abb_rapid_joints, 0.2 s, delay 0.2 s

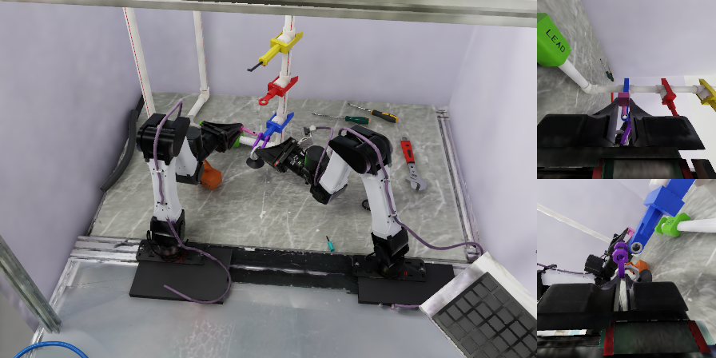R joints 45 116 38 85 -9 64, 297 78 149, 58 81 12, 43 -18 -89, 10. L joints -7 102 24 77 20 -88, 391 164 155, 89 -45 0, -1 -3 100, 19. Camera -740 -45 1165, 67 7 -74, 9 -100 -1
T_ROB_R: MoveAbsJ [45.5,116.4,37.9,84.9,-8.9,64.0], vmax, fine, tool0;
T_ROB_R: g_MoveTo 9.8;
T_ROB_L: MoveAbsJ [-6.8,102.0,23.6,77.5,19.8,-88.0], vmax, fine, tool0;
T_ROB_L: g_MoveTo 19.5;

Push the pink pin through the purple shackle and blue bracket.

T_ROB_R: MoveAbsJ [43.6,115.4,39.9,76.9,-11.2,64.6], vmax, fine, tool0;
T_ROB_R: g_MoveTo 0.0;
T_ROB_L: MoveAbsJ [-7.1,103.7,23.6,79.3,19.7,-89.6], vmax, fine, tool0;
T_ROB_L: g_MoveTo 0.0;
